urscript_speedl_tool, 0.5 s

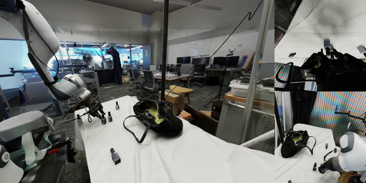R -268 370 613, 57 82 -4, 7 0 100, 48. Camera 435, -1 30 95, 100 4 0

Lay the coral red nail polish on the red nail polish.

speedl(in_tool([0.001, 0.000, 0.000, 0.00, 0.01, 0.00]), a=5)
rq_move(125)
